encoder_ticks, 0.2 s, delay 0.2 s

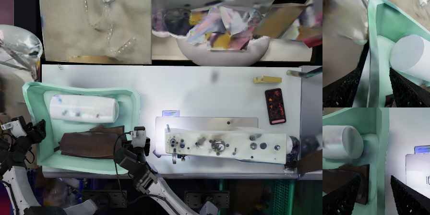R joints 53 106 77 -32 15 51, 307 94 107, 50 22 -84, 2 -97 -25, 67. L joints 49 110 75 -30 31 23, 355 511 82, 63 -7 -77, 22 -94 27, 65. Camera 462 -12 1098, -3 -1 -100, 1 -100 1
2652,3249,2924,1687,2220,2632,67,2603,3300,2904,1709,2399,2306,65

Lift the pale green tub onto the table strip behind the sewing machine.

2649,3296,2892,1740,2215,2631,49,2588,3319,2890,1767,2379,2283,49
